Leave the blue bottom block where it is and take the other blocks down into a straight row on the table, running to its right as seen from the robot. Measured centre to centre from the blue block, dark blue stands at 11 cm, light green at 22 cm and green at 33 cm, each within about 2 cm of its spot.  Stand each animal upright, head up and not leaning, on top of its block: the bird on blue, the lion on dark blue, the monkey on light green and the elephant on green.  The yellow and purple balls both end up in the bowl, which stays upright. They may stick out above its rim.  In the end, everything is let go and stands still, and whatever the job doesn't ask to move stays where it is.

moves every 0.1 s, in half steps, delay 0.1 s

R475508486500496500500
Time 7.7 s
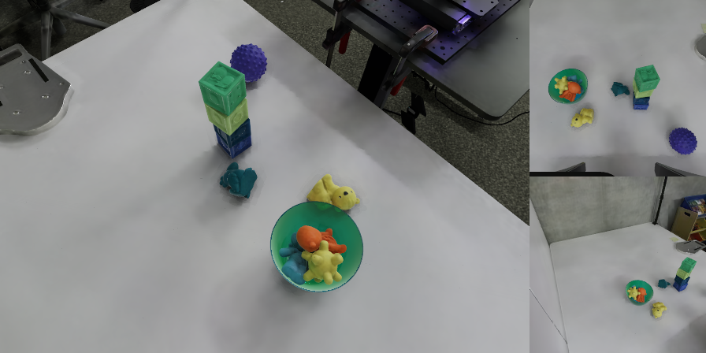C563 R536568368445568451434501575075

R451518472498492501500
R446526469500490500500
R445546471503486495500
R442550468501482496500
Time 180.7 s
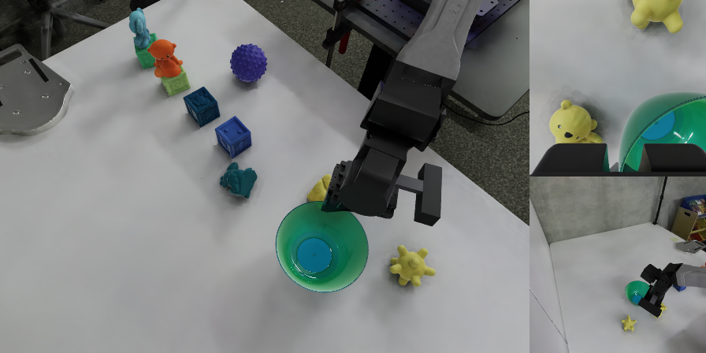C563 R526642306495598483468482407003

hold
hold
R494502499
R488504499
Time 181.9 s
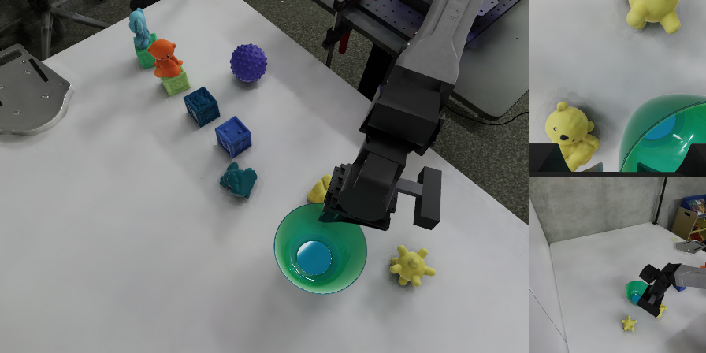C563 R526642305495598483468483407038

R496496501
R496488501
R496478501
R496466499498500501500
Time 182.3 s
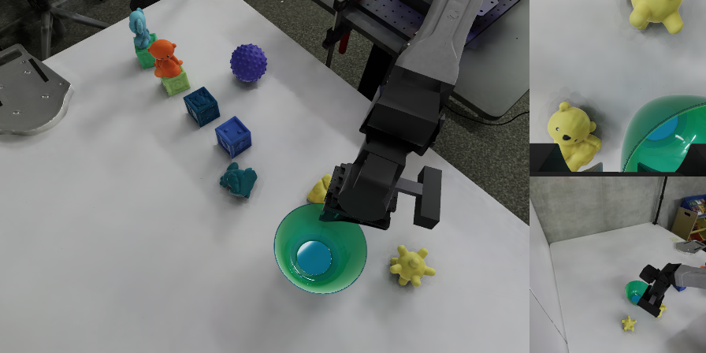C563 R526642306495599484468484407038

R496454501
R496440501495500503500
R494424501493500504500
R493416496490500506500
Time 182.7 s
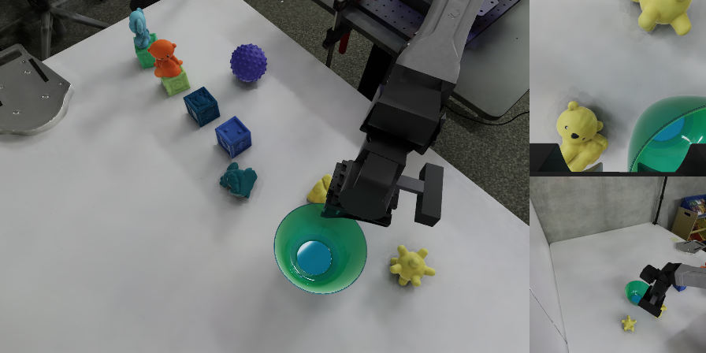C563 R527642307497599487468487406038

R491410496488500505500
R493426496491500504500
R494444501493500503500
R496458501495498503500
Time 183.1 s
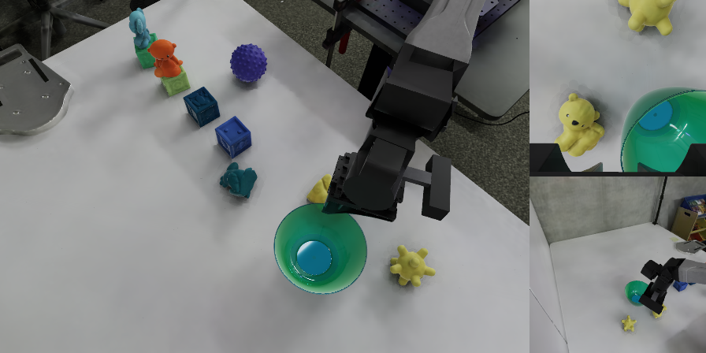C563 R527636307496599485468484407038

R494460499493498503500
R494460499493500503500
R496460499493500503500
R496462499495500503500
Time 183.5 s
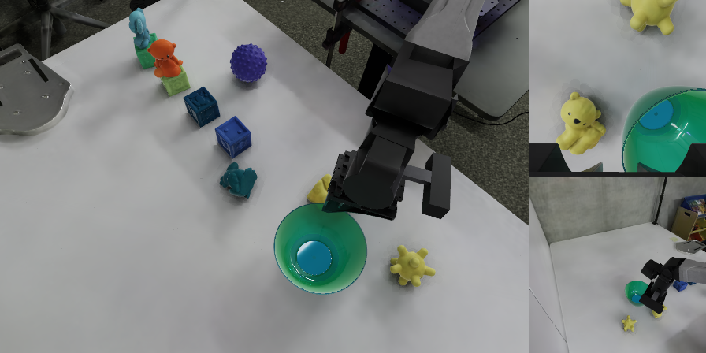C563 R526635307495599485468484406038

R497472497
R499488498
hold
R501506502
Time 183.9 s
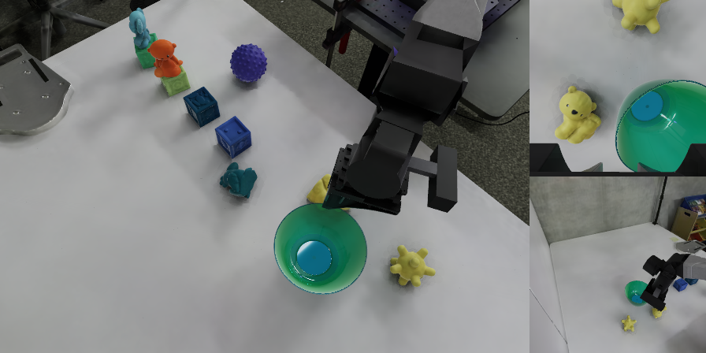C563 R526630307494598482469481407038

R501504502
R501506502
R502504500
R502504500
R500504500
R500504498
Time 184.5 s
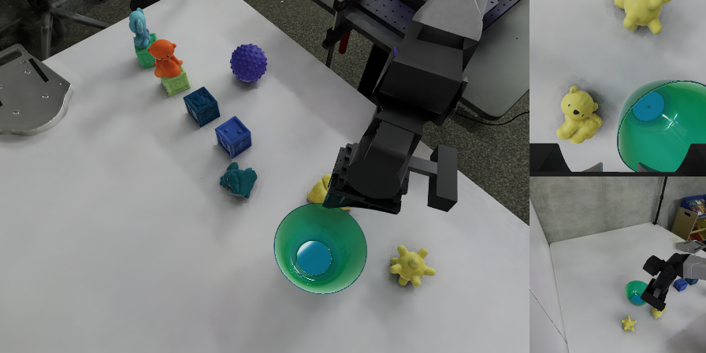C563 R526630307494598483468482407038

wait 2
R516482512510502511531
R531462526520502521531
R539460534527504533520
R545458525527504541500
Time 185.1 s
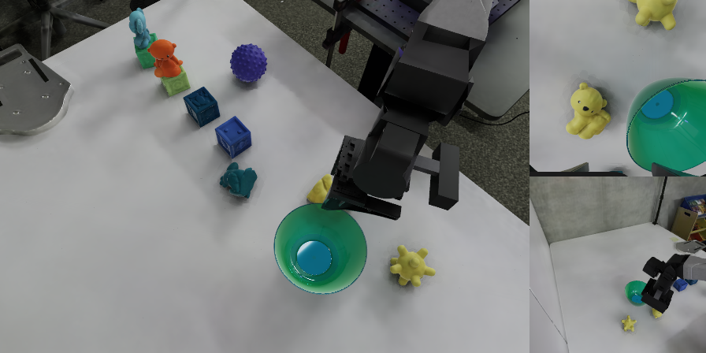C563 R528629310490599490469487406068

R541478520526504547500
R531500524527506550500
R523526524525506551500
R517538516519506550500
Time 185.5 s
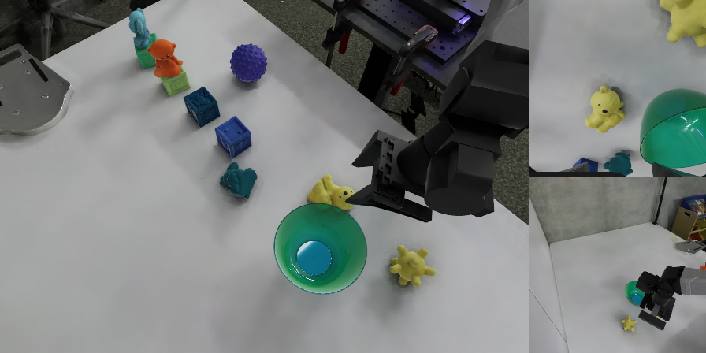C563 R536627312470595503474495404069

R514546518517506539500
R511556521517506531500
R509564523515506522500
R509562523512504517500
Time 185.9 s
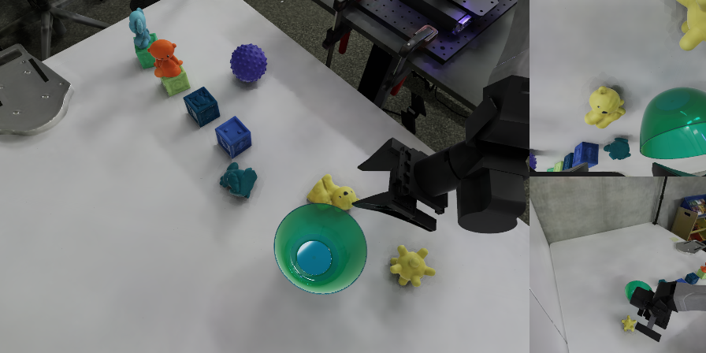C563 R538630311452588508474495403069

R512558519511502515500
R512552517511502513500
R513550515510502511500
R515552516510502509500
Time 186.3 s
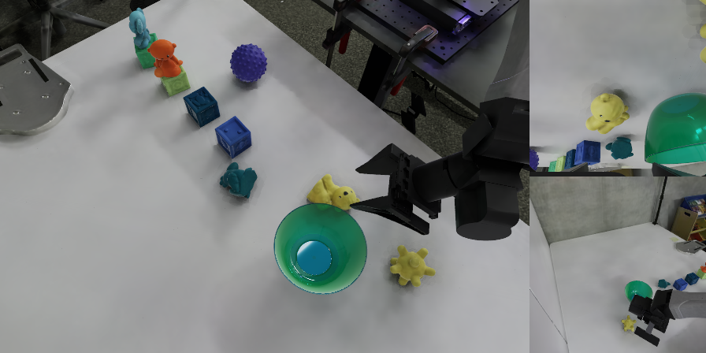C563 R539634312446584510474495403069

R515550514508500508500
R515550514508500508500
R513544515509500506500
R512542517509502504500
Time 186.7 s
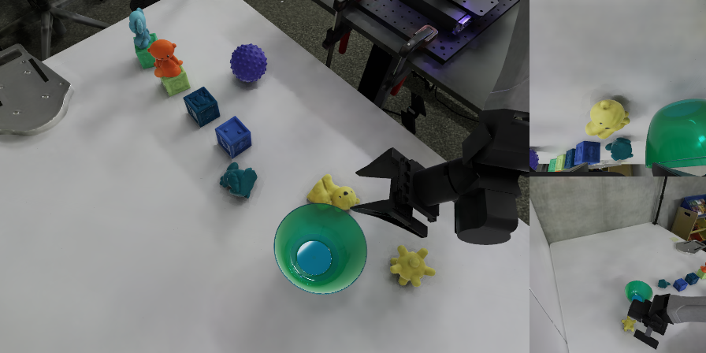C563 R539636312443582510475495403069

R510538517508502502500
R511536515508502502500
R511536515508502502500
R511534513508502502500
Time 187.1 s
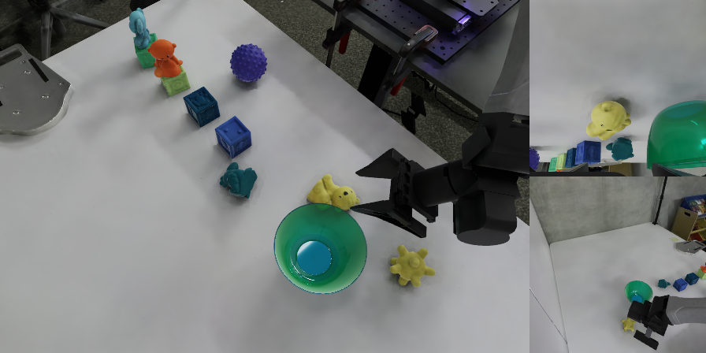C563 R539637313443581511475495403069

R510530511
R506516508
hold
R500496502
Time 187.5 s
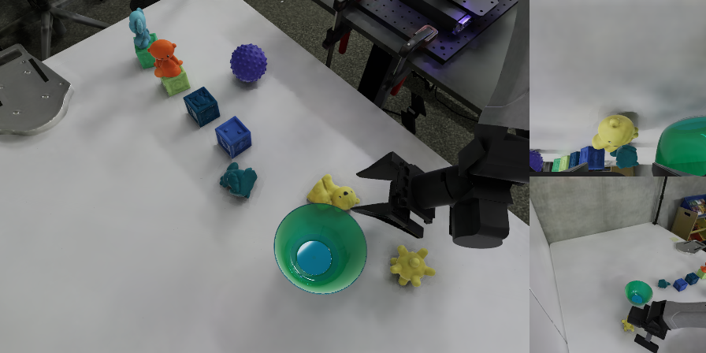C563 R541641314442580514474498403069

hold
hold
R487516503502498500500
R476532505
R471540508504496499500
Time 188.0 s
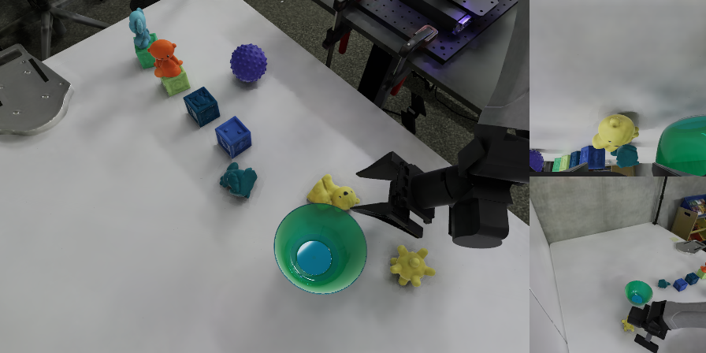C563 R541642314442580513474497403069

R472548512508496500500
R472546514509498498500
R477540511506498499500
R480532506
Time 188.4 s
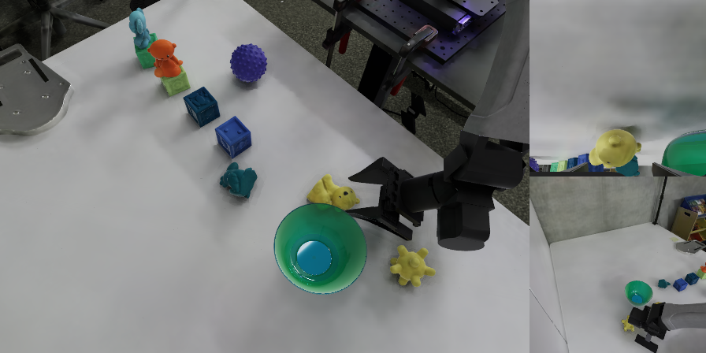C563 R538648315442580514475499403069

R484518500
R485518503
R483522504
R483526504
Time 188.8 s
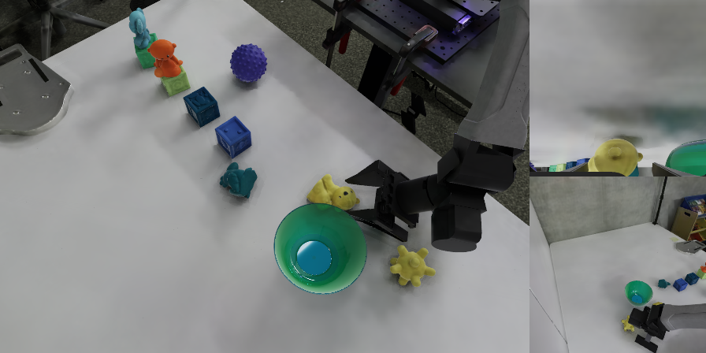C563 R537650315441580514475499403069

R480526506
R483520502
R484512500
R486506499
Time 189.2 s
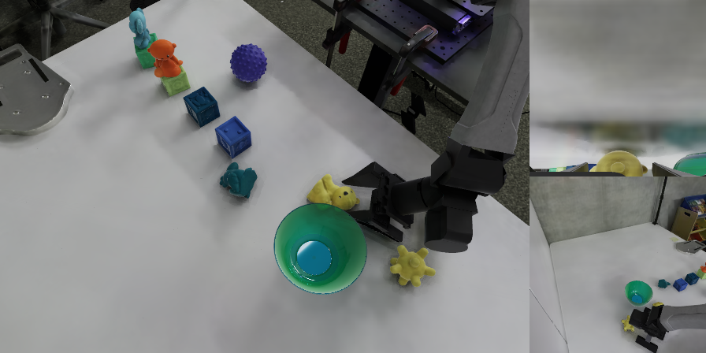C563 R537653316441580515475500403069

R486504497
R486504497
R486504497
R488502497
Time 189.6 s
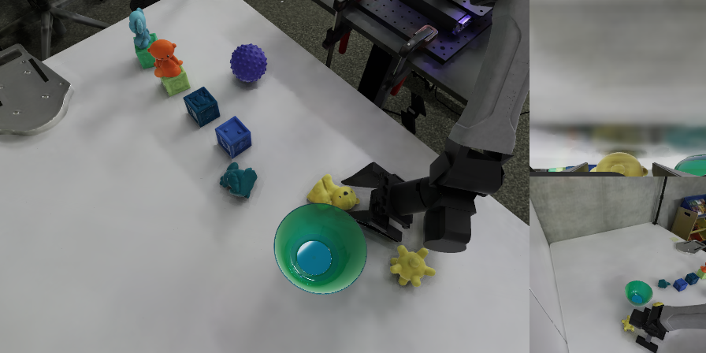C563 R536654316441580515475500403069

R493500496
R497498493
R500496492
R499496494
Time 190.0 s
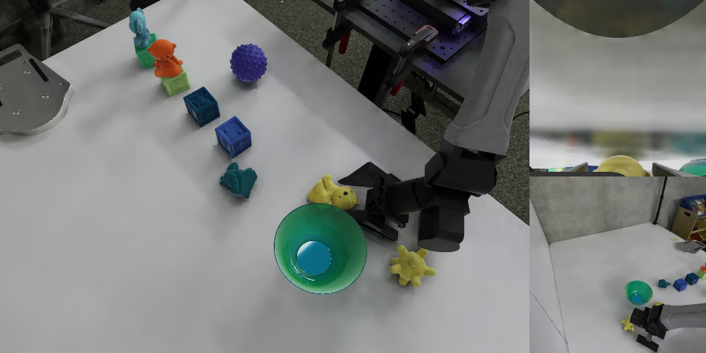C563 R535654316442580515475501403069

R499496496
hold
hold
hold
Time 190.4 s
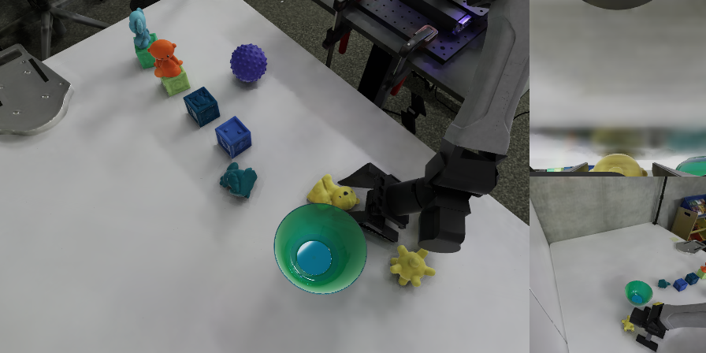C563 R535654316441580515476500403069

hold
R500500500500500500495
R500500500500500500495
R500500500500500500490
R500500500500500500490
R500500500500500500495
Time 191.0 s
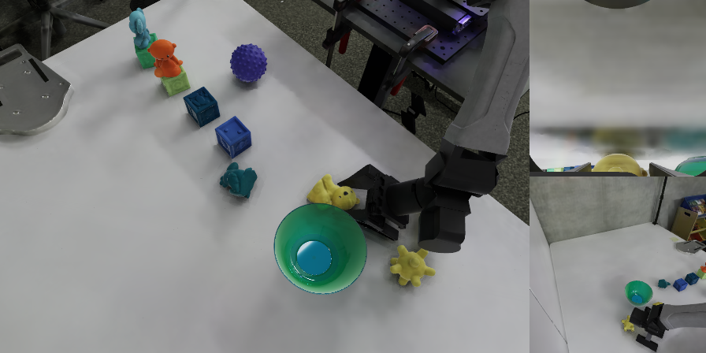C563 R535654316441580515476500403057

R500500498500500500490
R500500500500500500495
R502500500500500500495
R501502502500500498490
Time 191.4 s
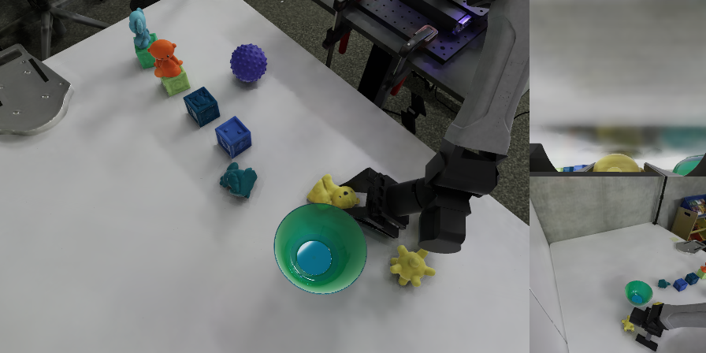C563 R535654315441580514476500403049

R501502502500500498495
R501502502500500498495
R501502502500500498495
R508490502502498499505
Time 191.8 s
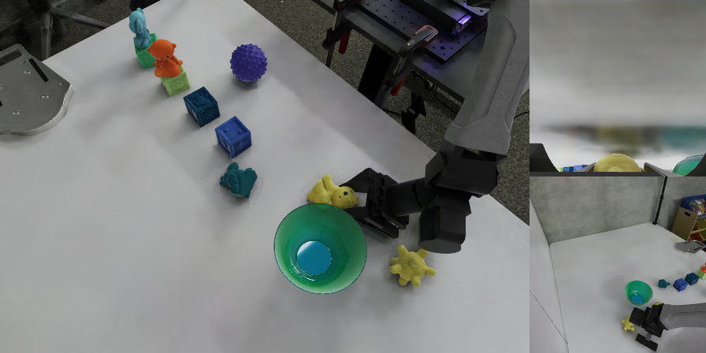C563 R535654315441580514476500403049

R514478503507498497500
R519464507509496498500
R522450503507496497500
R524440495504494499500
R525430491504494499500
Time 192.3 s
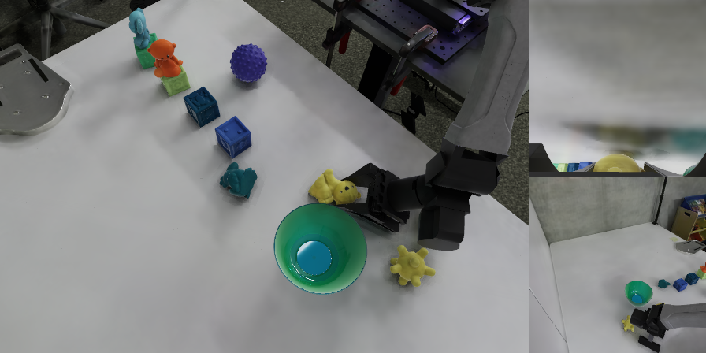C563 R536653319443579520476508403049

R522428487
R516432485496496499500
R512442484494496501500
R509452488494498501500
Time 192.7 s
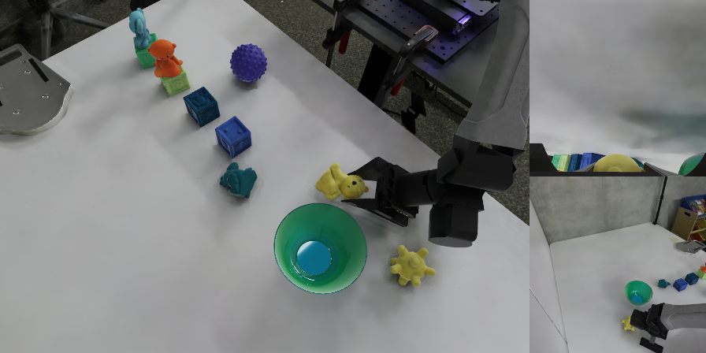C563 R538649319443579523478512403049

R509460488
R511462490
R511464490
R509464490
